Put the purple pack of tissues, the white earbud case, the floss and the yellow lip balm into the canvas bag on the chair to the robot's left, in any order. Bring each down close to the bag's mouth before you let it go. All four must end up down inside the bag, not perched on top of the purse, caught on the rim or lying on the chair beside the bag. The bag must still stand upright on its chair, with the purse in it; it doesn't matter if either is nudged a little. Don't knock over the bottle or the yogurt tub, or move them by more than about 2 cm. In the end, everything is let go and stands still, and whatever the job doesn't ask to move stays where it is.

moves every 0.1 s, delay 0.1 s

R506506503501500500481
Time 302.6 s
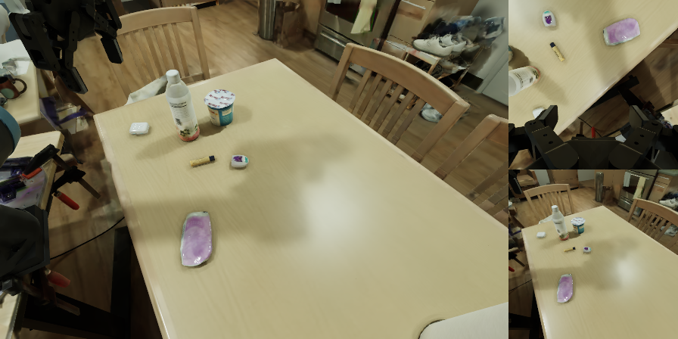C551 R440549338498600498478497402085

R512513506503499499481
R527530513503498499481
R540545519502497500490
R553560526501495500490
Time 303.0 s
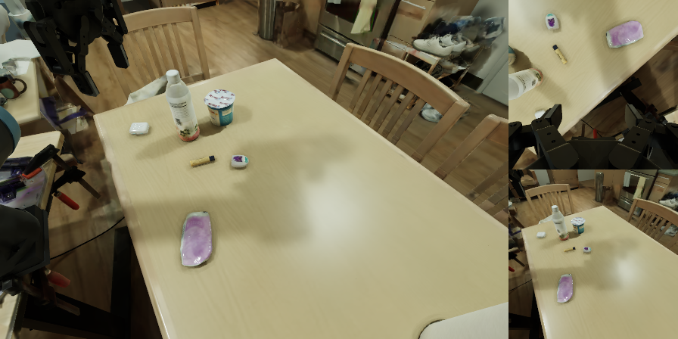C551 R443552339498600499479499402071

R562571530501494500500
R567578533500493500500
R569582534500492500500
R568585535500491500500
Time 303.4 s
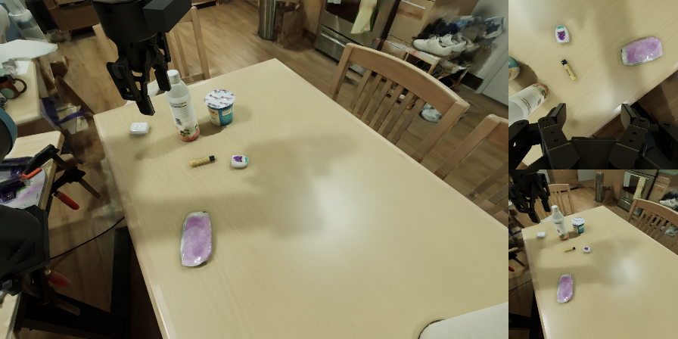C551 R458567346499600500483500401066

R567588534500491500500
R564590533500491500500
R562592531500492500500
R552587526500493500500
